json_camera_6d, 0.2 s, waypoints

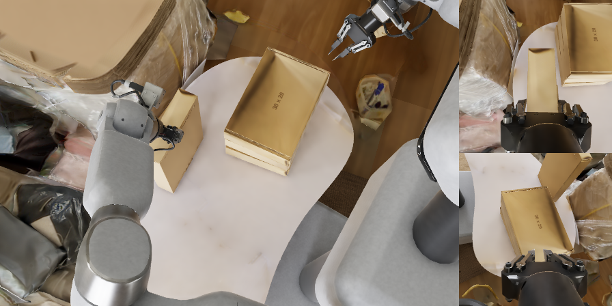R 266 -251 1180, -45 40 80, -69 -73 -3, 18. L -150 -59 1161, 17 -2 99, 90 41 -15, 57. Camera 1352, 0 -33 -95
{"right": {"position": [0.266, -0.251, 1.180], "rotation": [-0.568, 0.561, -0.603, -0.688, -0.725, -0.027], "gripper": 0.018}, "left": {"position": [-0.150, -0.059, 1.161], "rotation": [0.401, -0.912, -0.087, 0.900, 0.410, -0.148], "gripper": 0.057}}

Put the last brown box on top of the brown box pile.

{"right": {"position": [0.265, -0.252, 1.179], "rotation": [-0.560, 0.572, -0.599, -0.696, -0.717, -0.033], "gripper": 0.018}, "left": {"position": [-0.152, -0.060, 1.161], "rotation": [0.395, -0.914, -0.094, 0.900, 0.406, -0.156], "gripper": 0.015}}
